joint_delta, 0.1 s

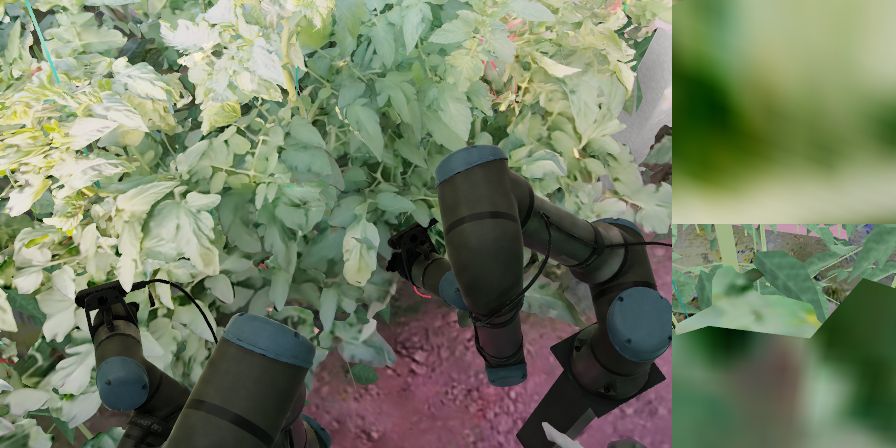R joints -24 -137 -146 46 48 47, 452 -130 582, 79 9 -61, 11 -99 0, 55. L joints -51 -93 -149 20 51 30, 523 414 803, 86 -14 -50, -17 -99 -1, 60. Camera -238 353 2193, 43 -23 -88, -47 -88 0

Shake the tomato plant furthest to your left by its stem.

R497539519558476392499 L501258493810457465499
